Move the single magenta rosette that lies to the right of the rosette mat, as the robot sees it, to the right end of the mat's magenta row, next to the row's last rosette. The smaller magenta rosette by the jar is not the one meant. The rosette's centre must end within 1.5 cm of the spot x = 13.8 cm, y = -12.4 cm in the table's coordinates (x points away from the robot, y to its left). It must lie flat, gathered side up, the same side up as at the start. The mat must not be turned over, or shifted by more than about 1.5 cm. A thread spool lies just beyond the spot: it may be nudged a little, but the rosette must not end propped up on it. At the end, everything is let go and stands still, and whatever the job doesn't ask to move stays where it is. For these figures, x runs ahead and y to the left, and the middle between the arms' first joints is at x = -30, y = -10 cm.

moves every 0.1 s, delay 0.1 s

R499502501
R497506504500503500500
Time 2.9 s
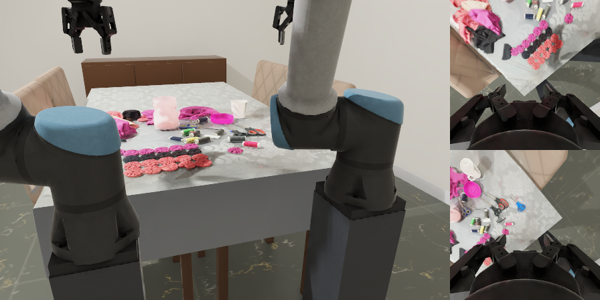C522 R552516492499600503590502456085 L419519451500600499590500457085

R493514509500506500500
R488524514499509500500
R482536519499513501500
R476547522498516501500
R470557523498520501500
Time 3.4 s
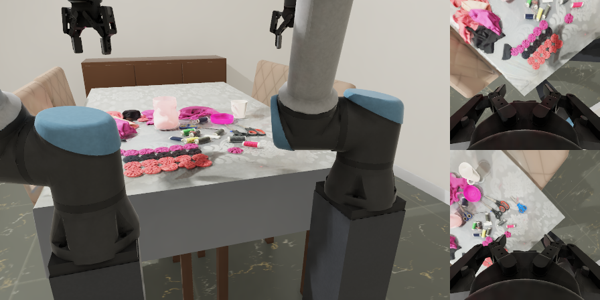C522 R549521496500600504586502448085 L419519451500600499590500457085

R464566522498523501500
R458574520498525501500
R453580515498527501500
R449585509498529501500
R447587501498530500500
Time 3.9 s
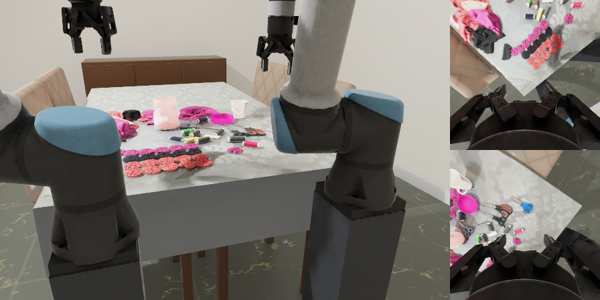C522 R537541503499600503570503429085 L419519451500600499590500457085

R446589494498530500500
R447588486498530500500
R449586479498529500500
R452581473498528500500
R457576469498526500500
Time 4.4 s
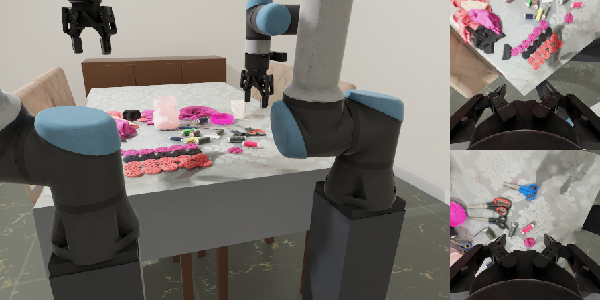C522 R521567501499600502545502411085 L419519451500600499590500457085

R462569466498524500500
R468561466498522499500
R474551468498519499500
R480541472499515499500
R486530478499511499500
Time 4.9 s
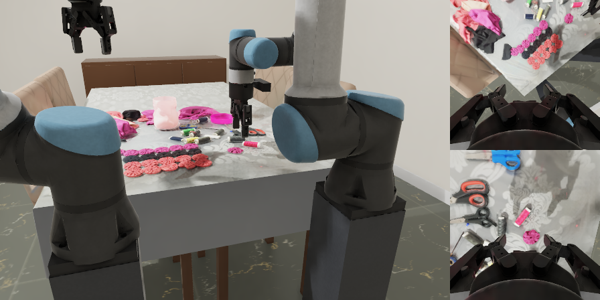C522 R510585492500600501523501403085 L419519451500600499590500457085

R492520484499507500500
R496513489499504500500
R498508492
R500505494
R500504495
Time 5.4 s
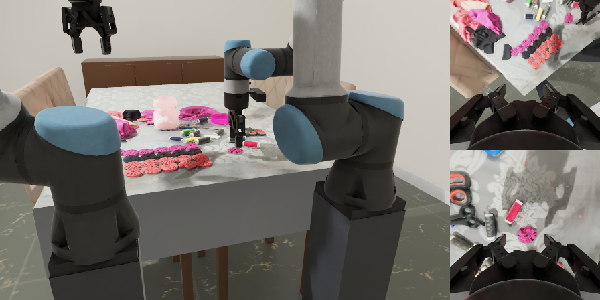C522 R508589489500600501517501401085 L419519451500600499590500457085

R501503496
R501503497
R500502498
hold
hold
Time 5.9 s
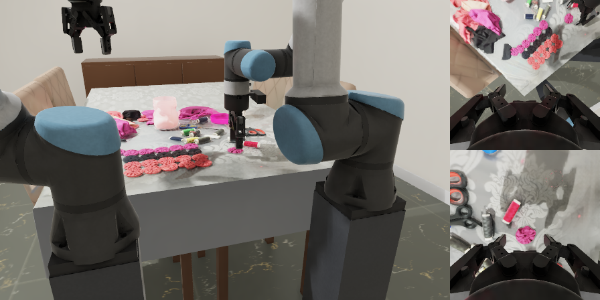C522 R508590488500600500517500401085 L419519451500600499590500457085

hold
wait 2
R500501500500500500480
R499502500500500500480
R499503500500500500480
R498503500
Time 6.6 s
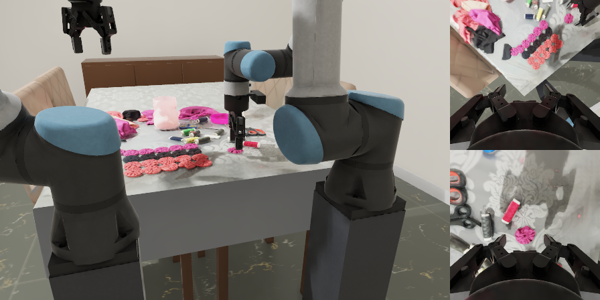C522 R508590488500600500517500401077 L419519451500600499590500457085

R498503500500500500487
R498503499
R498503499
R498503500
R499503500
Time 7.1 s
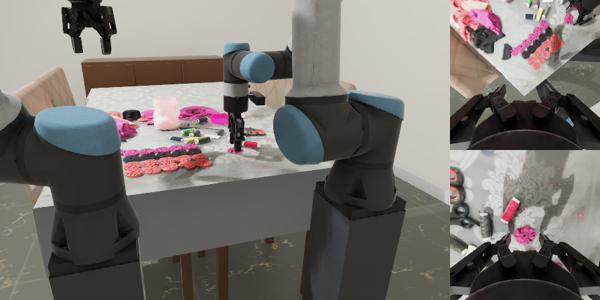C522 R508591488500600500517500401065 L419519451500600499590500457085

R499504500
R500504500
R500504500
R500504500
R500504500
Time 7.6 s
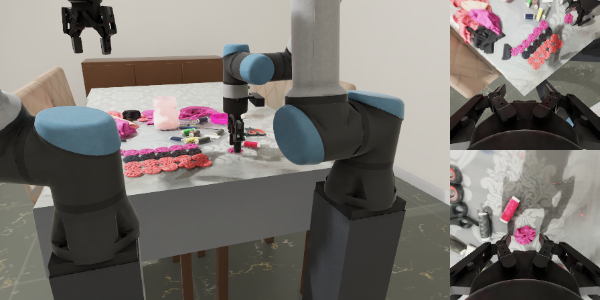C522 R508592488500600500517500401065 L419519451500600499590500457085

R500503500
R500502500
hold
hold
hold
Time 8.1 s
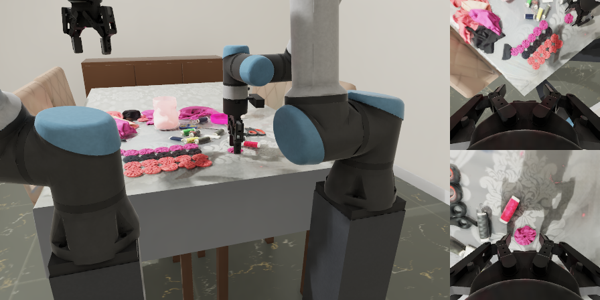C522 R508593488500600500517500401065 L419519451500600499590500457085

R500500500500500500483
R500500500500501500483
R500500500500501500483
R500500500500502500490
R500500500500502500490
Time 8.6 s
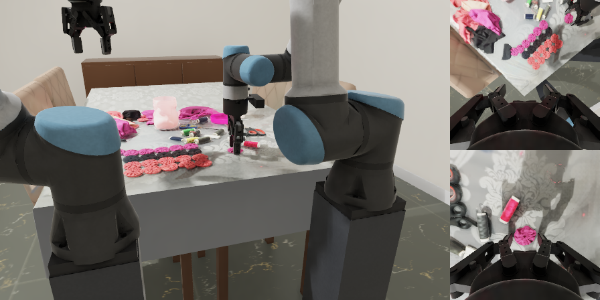C522 R508593488500600500516500401048 L419519451500600499590500457085

hold
R500498500500503500500
R500495500500503500500
R500488500500505500500
R500480500500506500500
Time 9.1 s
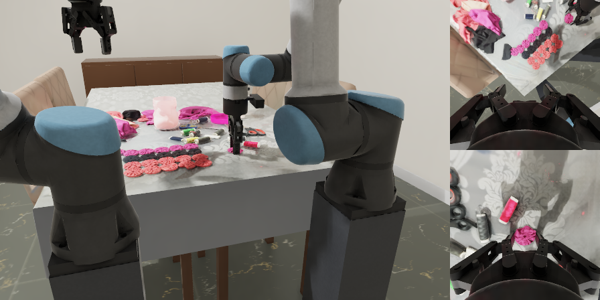C522 R508593488500600499513499401048 L419519451500600499590500457085

R500481501501505500500
R500485502501503500500
R499490502
R499493502
R499495502
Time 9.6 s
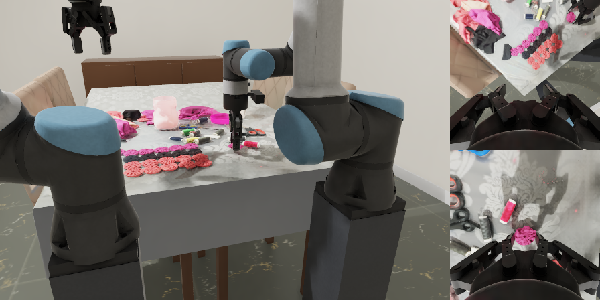C522 R508589487500600499509499400048 L419519451500600499590500457085

R499496502
R499497502
R500498502
R500499502
hold
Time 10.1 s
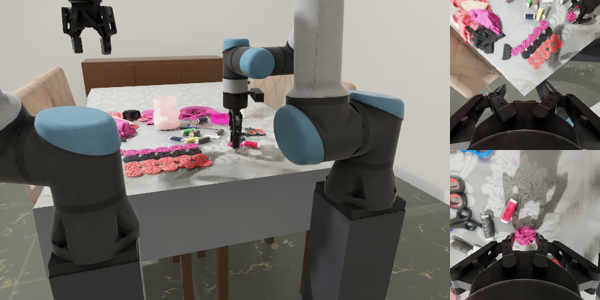C522 R508588488500600500509500400048 L419519451500600499590500457085

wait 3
R496500503500502500500
R484500510500507500500
R466500520500513500500
R448501528499519500500
R436503531499523500500
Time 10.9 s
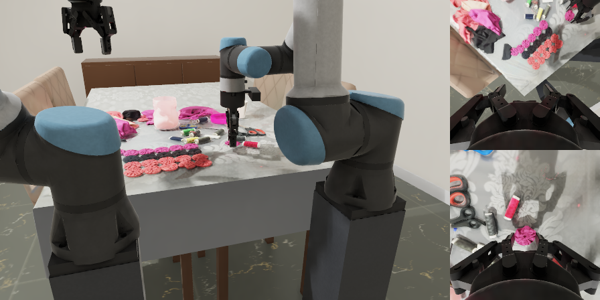C522 R503588491500600501502501400048 L419519451500600499590500457085

R432505529499524500500
R442505523499520500500
R458505514499514500500
R474504508500509500500
R486504503500505500500
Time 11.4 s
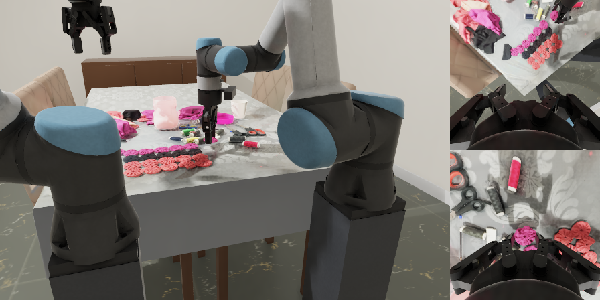C522 R486588499500600500482500402048 L419519451500600499590500457085

R493503500
R497503499
R498502499
R499502499
hold
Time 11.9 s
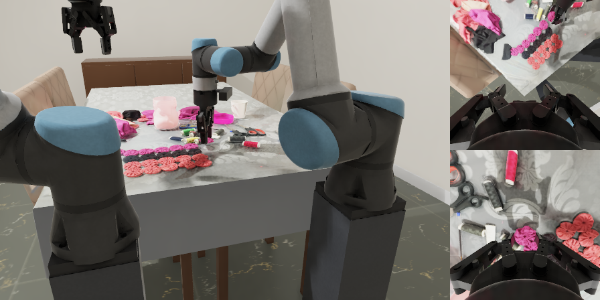C522 R484589499500600500480500402048 L419519451500600499590500457085

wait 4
R501501500
R501503500
R501504500
R501505500
R501505499
R501505499
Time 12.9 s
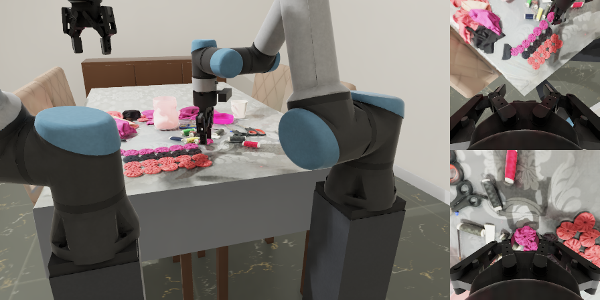C522 R484590499500600501480501402048 L419519451500600499590500457085

R501506499
R501506499
R501506499
R501505499
R501505499
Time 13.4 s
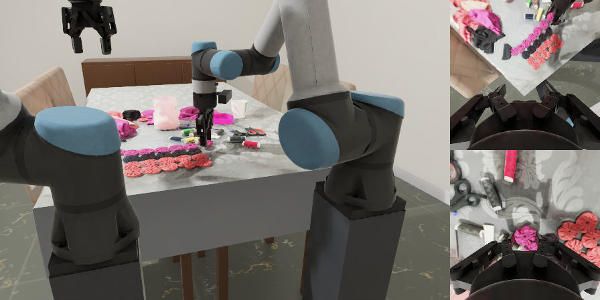C522 R484591499500600501480501402048 L419519451500600499590500457085

R501505499
R502505498
R502505498
R502505498
R501504499
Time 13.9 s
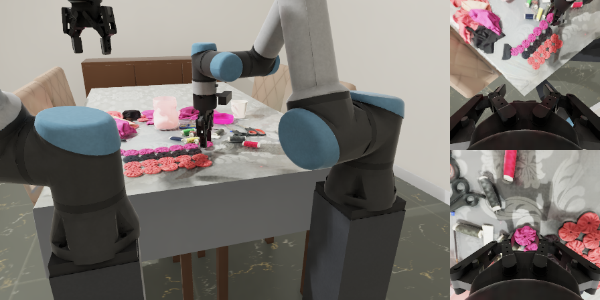C522 R484592499500600501480501402048 L419519451500600499590500457085

R501503499
R501503499
R501502499
R501502499
R501501499
hold
R501500499499500500512
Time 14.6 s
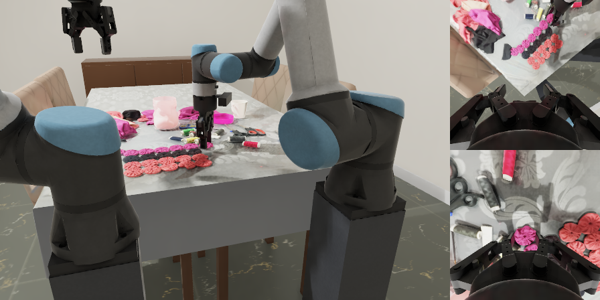C522 R484593499500600500480500402048 L419519451500600499590500457085

R501500499499500500512
R501495500500500500512
R500491500500500500512
R500476500500500500506
R499462501
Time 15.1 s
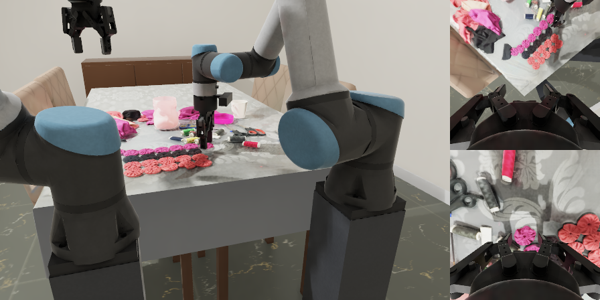C522 R485592498500600499480500402059 L419519451500600499590500457085

R499451502
R499445502
R499450502
R499457502
R498469502
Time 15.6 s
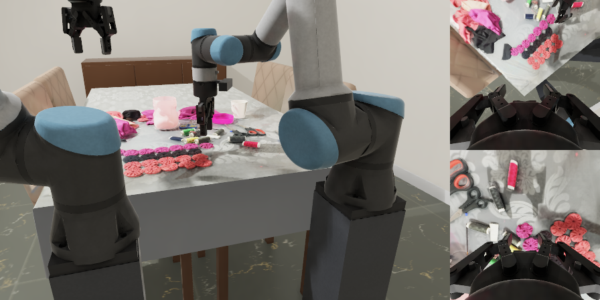C522 R485579498500600499480499402059 L419519451500600499590500457085

R498479503
R498487503
R498491503
R498494502
R498494502
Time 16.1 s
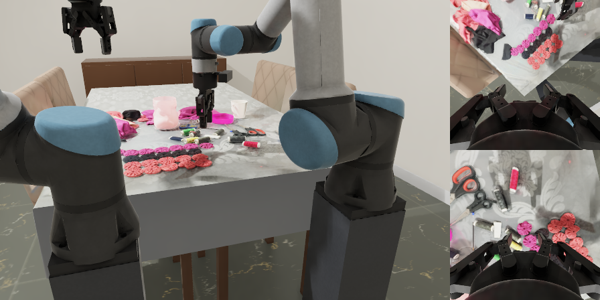C522 R485575498500600499480499402059 L419519451500600499590500457085

R499495502
R499496502
R499498501
hold
hold
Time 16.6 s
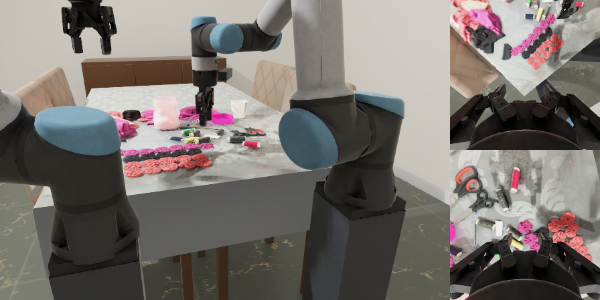C522 R484574499500600500480500402059 L419519451500600499590500457085

hold
hold
hold
hold
hold
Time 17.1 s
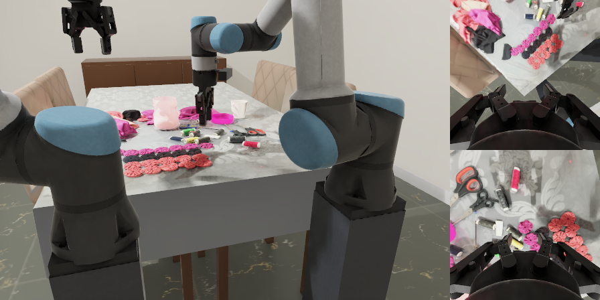C522 R484574499500600500480500402059 L419519451500600499590500457085

hold
hold
hold
hold
hold
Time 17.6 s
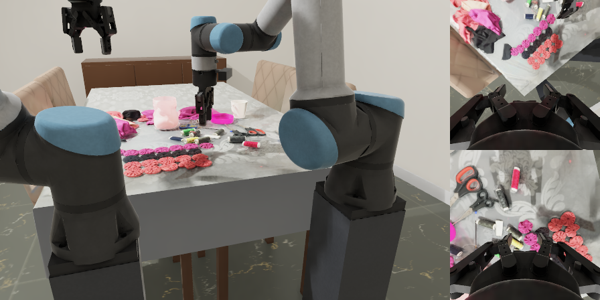C522 R484574499500600500480500402059 L419519451500600499590500457085

hold
hold
hold
hold
hold
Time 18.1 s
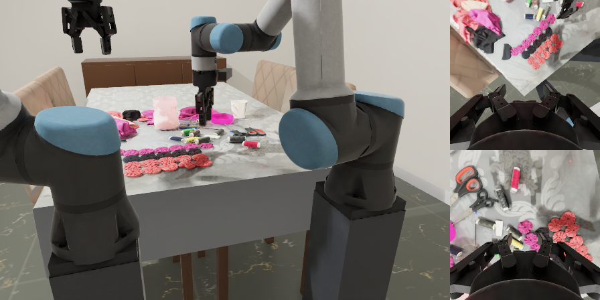C522 R484574499500600500480500402059 L419519451500600499590500457085

done
